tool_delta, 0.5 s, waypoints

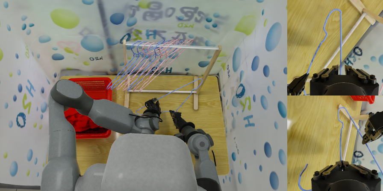R 142 1226 411, -30 64 70, -24 -77 60, 4. L 67 1189 462, 21 69 70, -55 -51 66, 19. Camera 1352, 0 93 38, 100 0 0

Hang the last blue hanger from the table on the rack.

R500500500500500500496 L501498468500500500502
